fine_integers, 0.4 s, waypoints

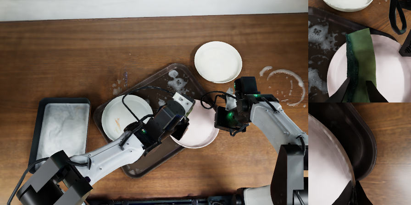R 266 -211 37, 6 26 -96, -17 -95 -26, 4. L 285 -79 99, 49 -52 -70, -63 -77 12, 17. Camera 32 21 894, 35 -1 -93, -3 -100 0
26606,-21059,3709,-28655,2513,-510,356,28510,-7864,9892,24672,-8133,9666,1725

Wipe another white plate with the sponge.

26583,-21031,3699,-28639,2512,-499,0,28090,-8213,7220,24987,-8074,9487,0
